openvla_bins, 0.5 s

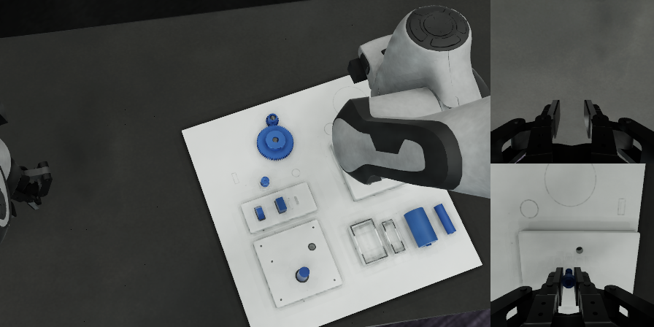R 217 -36 998, 1 35 94, 94 -33 11, 12. L -309 54 854, 0 32 95, 94 -33 11, 26. Camera 1007, 0 -32 -95

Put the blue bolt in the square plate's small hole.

96 175 113 112 137 125 0 128 128 128 128 128 128 79
